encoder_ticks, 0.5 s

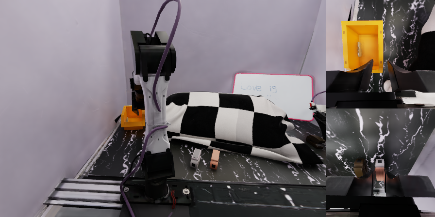R joints -22 104 68 -46 -4 -19, 297 -430 36, 15 0 -99, -4 -100 -1, 24. L joints 17 96 59 -8 5 6, 411 421 85, 71 13 -70, 18 -98 0, 45. Camera -330 279 406, 93 5 -37, 5 -100 1
1798,3232,2819,1522,2000,1826,24,2244,3139,2720,1962,2110,2111,45

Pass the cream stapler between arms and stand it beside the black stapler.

1799,3233,2823,1530,2001,1833,0,2248,3168,2729,1953,2117,2117,46
